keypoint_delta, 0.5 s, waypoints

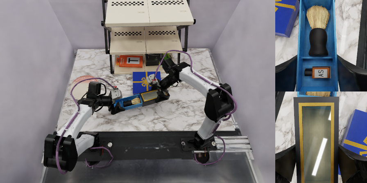R 99 795 440, -71 65 -27, -33 3 94, 71. L -90 805 386, 88 43 21, 23 -1 -97, 64. Camera 929, 0 86 51, 100 0 0

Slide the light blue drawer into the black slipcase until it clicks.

R486485486499513525514510499 L505488494491514524491514493
